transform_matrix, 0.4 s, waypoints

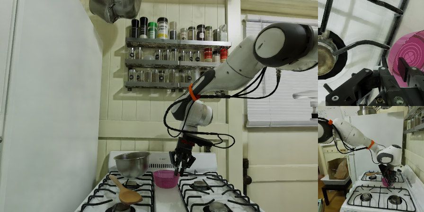R 673 -19 47, 4 26 -97, 23 94 26, 22. Camera 60 535 278, 81 -58 9, -58 -81 2
matrix: -0.972 0.231 0.038 0.673 0.233 0.937 0.259 -0.019 0.024 0.261 -0.965 0.047; gripper: 0.022

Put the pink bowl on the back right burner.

matrix: -0.972 0.230 0.055 0.680 0.236 0.939 0.249 -0.018 0.005 0.255 -0.967 0.040; gripper: 0.000
